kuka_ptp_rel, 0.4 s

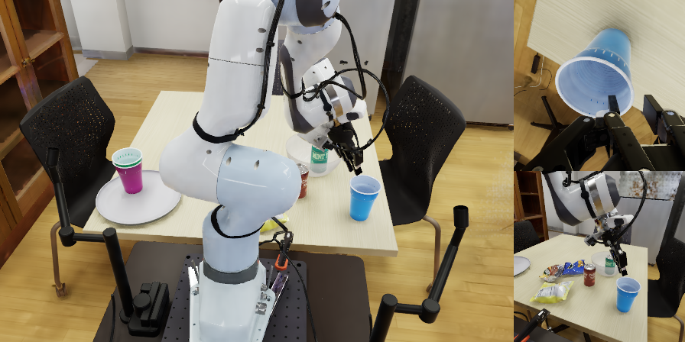R joints -14 21 -15 -132 -47 153 73, 449 -297 146, -8 -42 -90, 85 44 -28, 30. Camera -620 -103 919, 80 7 -60, 9 -100 0

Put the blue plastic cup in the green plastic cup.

PTP_REL {A1 0.23, A2 1.89, A3 -1.21, A4 -0.19, A5 -1.80, A6 2.17, A7 1.81}
GRIP(29.9)
